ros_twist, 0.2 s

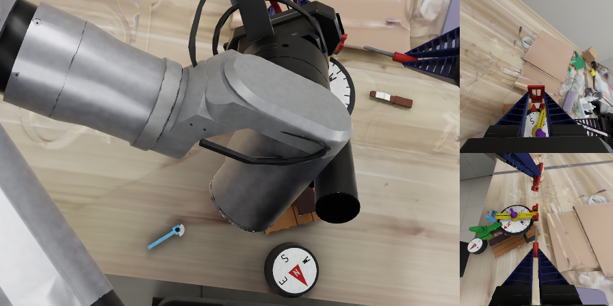R 391 -70 191, 8 72 -69, 99 -14 -4, 11. L 416 109 240, 79 -8 -61, 27 -85 45, 33. Camera 126 220 847, 17 -10 -98, 9 -99 12

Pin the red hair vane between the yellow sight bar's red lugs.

right_twist: {linear: {x: -0.001, y: -0.001, z: -0.002}, angular: {x: 0.00, y: 0.00, z: 0.00}}
right_gripper: {position: 0.000}
left_twist: {linear: {x: -0.016, y: -0.128, z: 0.033}, angular: {x: 1.02, y: -0.88, z: -0.72}}
left_gripper: {position: 0.000}
